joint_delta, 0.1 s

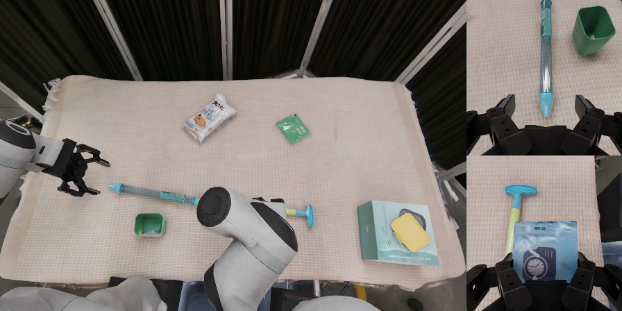R joints 19 -18 26 -166 -14 134 93, 238 -96 115, 4 -39 -92, -99 -11 0, 62. L joints -6 6 44 -145 -33 121 111, 323 406 102, -3 -54 -84, -100 5 1, 76. Camera 146 -15 848, 37 5 -93, 13 -99 0

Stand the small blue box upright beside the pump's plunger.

R477532511474467564521460 L500500500500500500500499
